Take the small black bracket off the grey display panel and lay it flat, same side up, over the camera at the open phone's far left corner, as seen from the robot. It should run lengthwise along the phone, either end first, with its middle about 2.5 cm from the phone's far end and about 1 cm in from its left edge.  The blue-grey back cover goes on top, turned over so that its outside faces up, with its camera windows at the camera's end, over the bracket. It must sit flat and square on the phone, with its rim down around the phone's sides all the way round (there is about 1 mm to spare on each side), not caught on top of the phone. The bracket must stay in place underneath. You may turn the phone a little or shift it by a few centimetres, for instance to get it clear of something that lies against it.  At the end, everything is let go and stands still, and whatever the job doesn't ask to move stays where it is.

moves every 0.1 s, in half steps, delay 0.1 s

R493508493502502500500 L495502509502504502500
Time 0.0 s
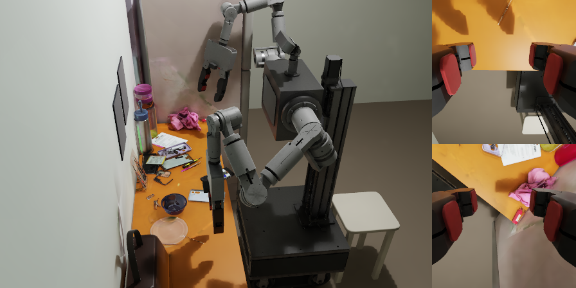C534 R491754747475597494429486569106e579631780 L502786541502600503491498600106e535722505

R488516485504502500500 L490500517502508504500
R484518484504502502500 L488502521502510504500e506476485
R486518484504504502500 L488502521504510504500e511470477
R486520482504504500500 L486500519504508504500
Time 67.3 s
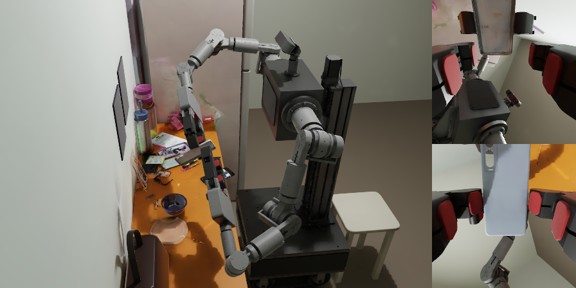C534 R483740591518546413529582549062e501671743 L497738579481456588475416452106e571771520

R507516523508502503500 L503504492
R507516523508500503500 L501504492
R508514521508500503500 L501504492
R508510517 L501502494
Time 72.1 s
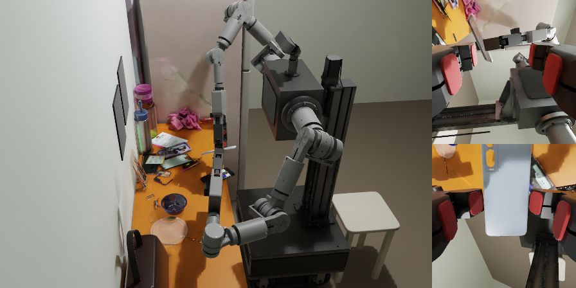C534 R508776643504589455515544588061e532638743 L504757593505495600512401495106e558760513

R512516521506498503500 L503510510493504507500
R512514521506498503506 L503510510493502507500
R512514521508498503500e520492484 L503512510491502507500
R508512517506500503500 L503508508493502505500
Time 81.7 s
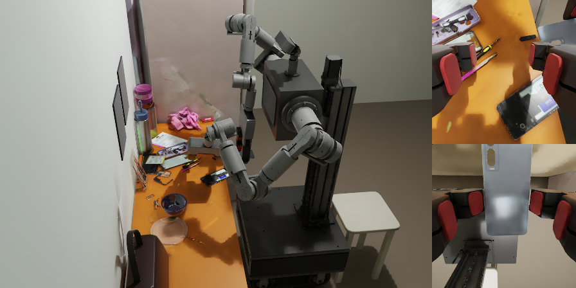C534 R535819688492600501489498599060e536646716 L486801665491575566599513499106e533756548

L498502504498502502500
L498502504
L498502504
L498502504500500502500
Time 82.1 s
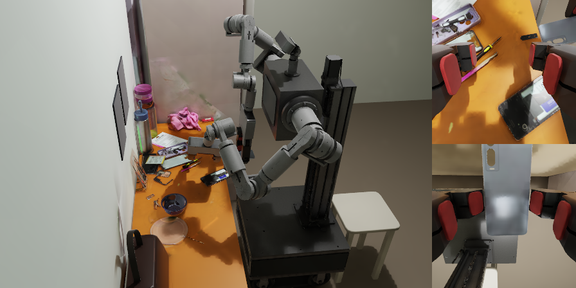C534 R535819688492600501489498599060e534646717 L485802665491576565599514498106e532756549

L500502504500502504500
Re484508502
Re486508502
hold
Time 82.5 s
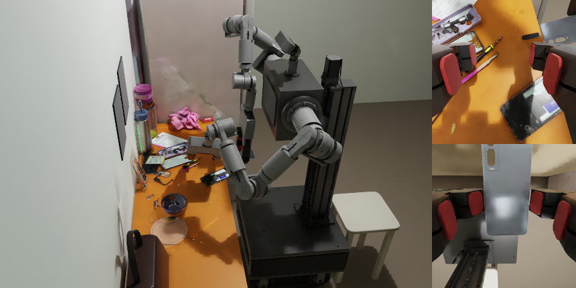C534 R535819688492600501489498599060e533647717 L485802666490576565599516497106e532756549

hold
hold
hold
hold
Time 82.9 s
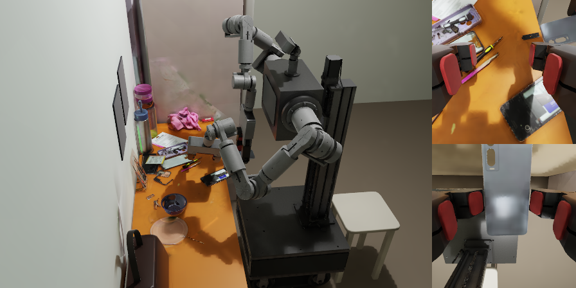C534 R535819688492600501489498599060e533647717 L485802666490576565599516497106e532756549

hold
hold
R500502500 L497502512
L495504524
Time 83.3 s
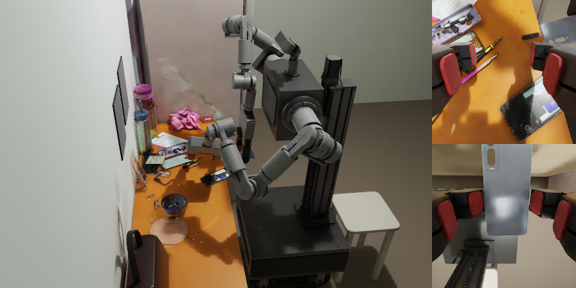C534 R535819688492600501489498599060e533647717 L484802667490575565599516497106e532756550

R498502500 L497506530
L495506528
L495506526
Re484508502 L497506526
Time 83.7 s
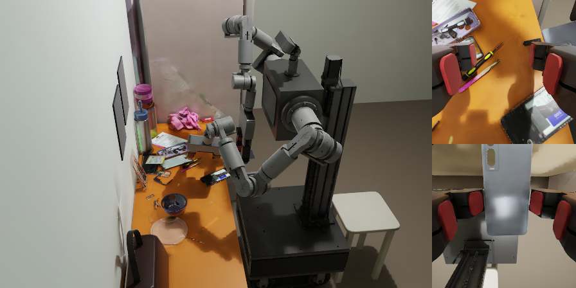C534 R535819688492600501489498599060e532647717 L484804672490575565599516497106e532755554

Re481510504 L497506528
R500502500 L495506528
L495506528
R498502500 L495504526
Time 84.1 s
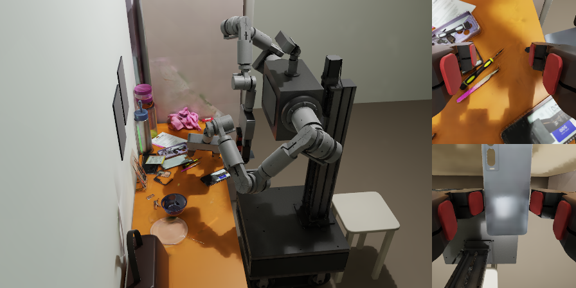C534 R535819688492600501489498599060e531648718 L483805678490575565599516497106e531755558

L498502514
L498502514
Re481512504 L496506518
Re479512506 L496506520
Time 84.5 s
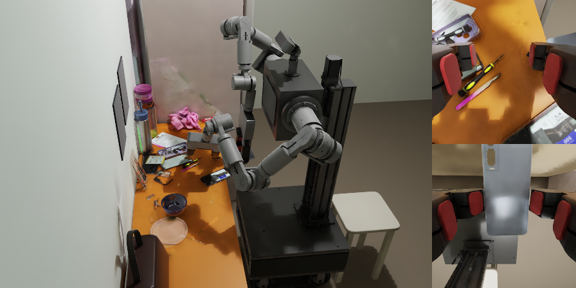C534 R534819688492600501489498599060e530649718 L483806682490575565599516497106e531754561

L498506516
R498502500 L498504514
L498504514e494490503
L499504512e494490501
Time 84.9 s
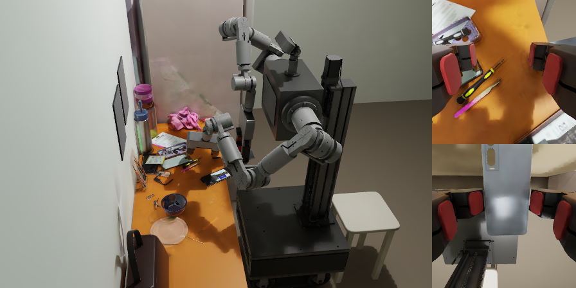C534 R534819688492600501489498599060e528650719 L482807685490575565599516497106e531753563

Re481512504 L497500510
Re479512506 L499504506
L499506506
L499508506
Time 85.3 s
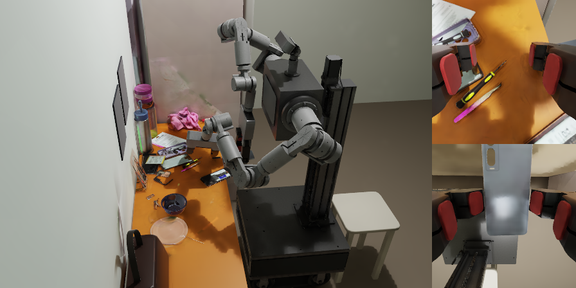C534 R534819688492600501489498599060e526651719 L482808686490575565599516497106e530752563

L500506504
L500504502
Re481512504 L500504502
Re481514506 L500506502
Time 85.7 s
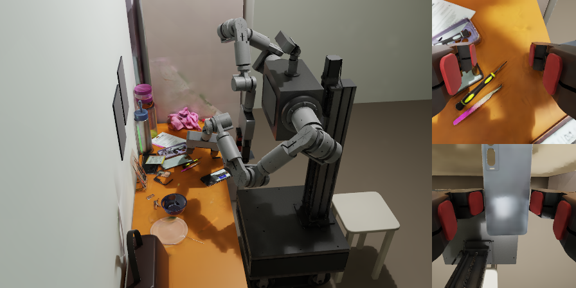C534 R534820688492600501489498599060e525651720 L481809687490575565599516497106e530753564

L500506500
L500504500
hold
L502502500
